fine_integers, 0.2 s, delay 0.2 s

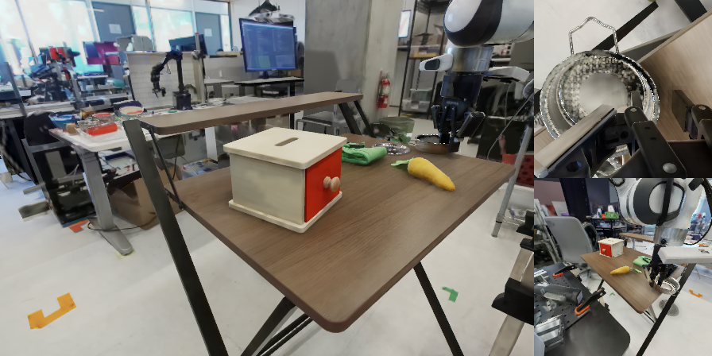R 553 -230 28, -1 0 -100, -79 61 1, 33. Camera 354 550 235, 69 -62 -38, -68 -73 -3
55265,-22972,2766,13844,-28066,-114,3311

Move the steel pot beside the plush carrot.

55518,-23154,2183,13908,-28098,-9,3384
